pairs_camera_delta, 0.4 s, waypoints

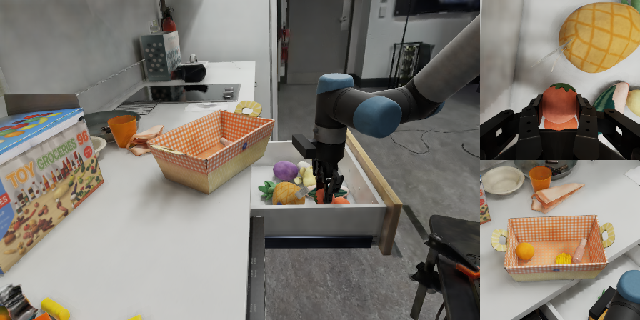R 221 86 807, 4 89 45, -19 -44 88, 38. Camera 557, -4 -89 -45

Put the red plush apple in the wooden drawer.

position x=+2 y=+29 z=+15 rotation rx=+0.0 ry=+0.1 rz=+0.0 grip=+23
